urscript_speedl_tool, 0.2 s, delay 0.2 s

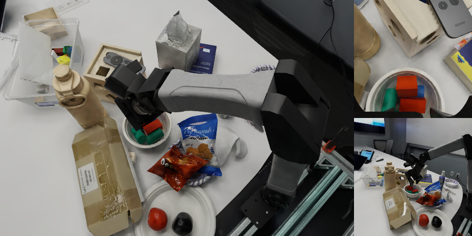R -83 605 303, -26 87 42, 79 -7 62, 60. Camera 701, 0 89 45, 100 0 0

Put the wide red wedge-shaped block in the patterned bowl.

speedl(in_tool([-0.020, -0.010, 0.050, 0.02, -0.01, -0.01]), a=5)
rq_move(48)
